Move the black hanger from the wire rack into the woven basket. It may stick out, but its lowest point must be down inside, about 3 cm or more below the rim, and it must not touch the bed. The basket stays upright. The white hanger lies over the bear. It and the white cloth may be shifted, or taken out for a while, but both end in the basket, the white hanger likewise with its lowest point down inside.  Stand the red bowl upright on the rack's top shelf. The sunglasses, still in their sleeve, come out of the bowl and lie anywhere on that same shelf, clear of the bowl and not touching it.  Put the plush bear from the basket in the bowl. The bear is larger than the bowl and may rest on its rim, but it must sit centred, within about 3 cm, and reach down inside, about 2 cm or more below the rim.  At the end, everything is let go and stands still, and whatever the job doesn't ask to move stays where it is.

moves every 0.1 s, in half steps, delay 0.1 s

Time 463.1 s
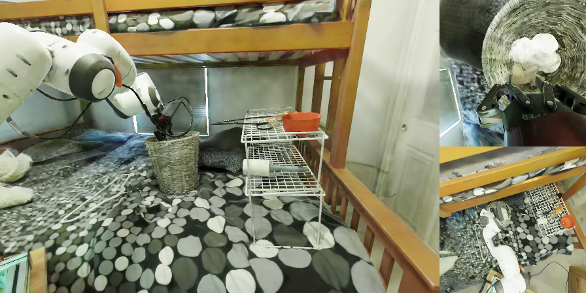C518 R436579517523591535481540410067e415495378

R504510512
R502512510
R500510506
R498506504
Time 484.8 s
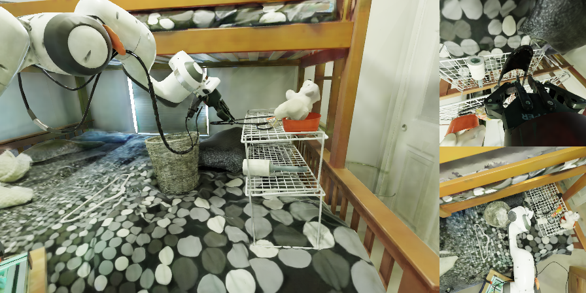C518 R515550486562576522502470595019e422486366

R500500500500500502482
R498502500500500502492
R498502500500500502494
R498502500500500502494
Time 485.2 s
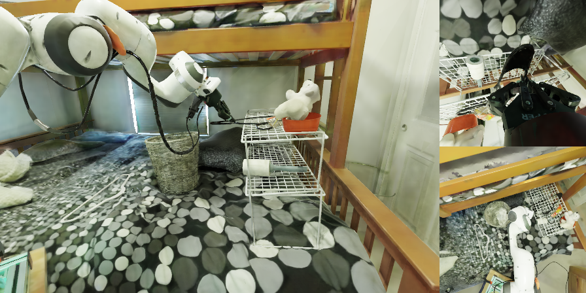C518 R515550486562576522502471596007e422486366

R498502500500500502494
R492476500502502496494
R486450502504502490494
R466414506508494484494
R448384503510488480494
R422372477504474488494
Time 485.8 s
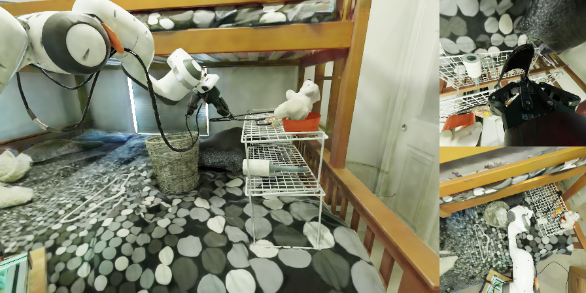C518 R513542490564572527496467594007e420483365

R403376449496462496494
R391406404480452508494
R384434370468446518494
R384460354458444519494
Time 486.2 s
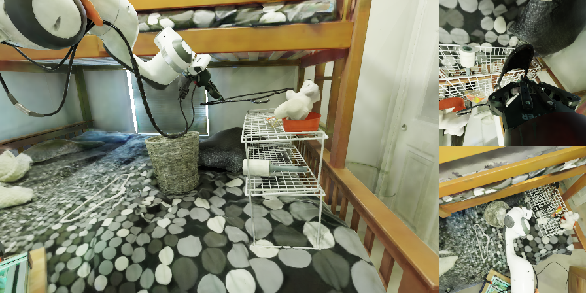C518 R501525486555574538477470593007e414472355

R384476352454442517494
R384490366450440509494
R386498380452438503494
R393504398454436497494
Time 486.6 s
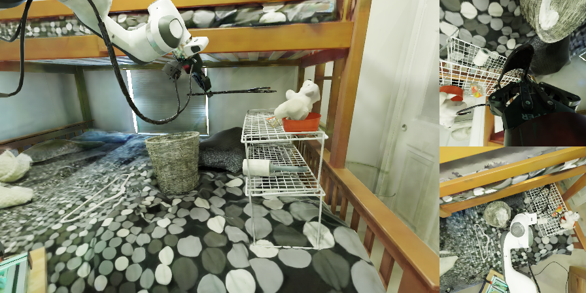C518 R487519471538585536451486586007e406462343

R401508411456434493494
R409510421456434487494
R415512429458434485494
R419512435460434481494
